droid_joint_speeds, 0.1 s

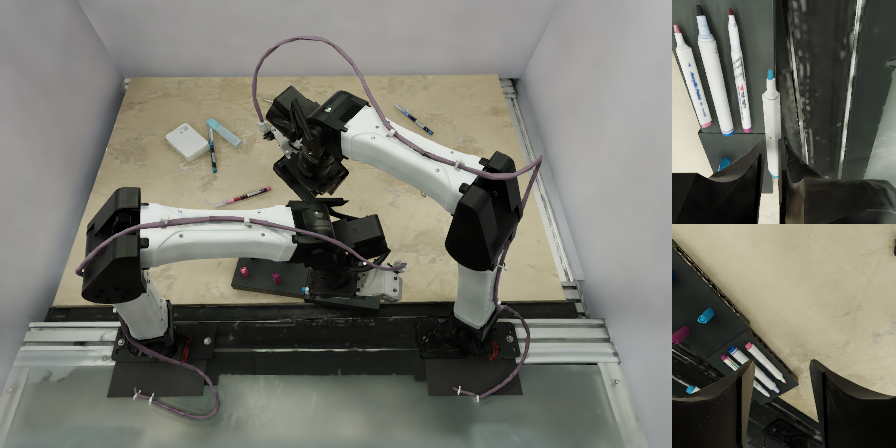R joints 51 106 101 -66 4 6, 246 -6 166, 24 21 -95, 70 -71 2, 49. L joints -78 101 80 -58 3 20, 74 -24 98, -2 -20 -98, -99 14 0, 12. Camera -186 -36 830, 49 -1 -87, -1 -100 0

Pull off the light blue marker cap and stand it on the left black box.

[0.00, -0.02, 0.01, -0.01, 0.00, 0.00, 0.43, 0.02, 0.05, -0.09, 0.12, 0.02, 0.02, 1.00]
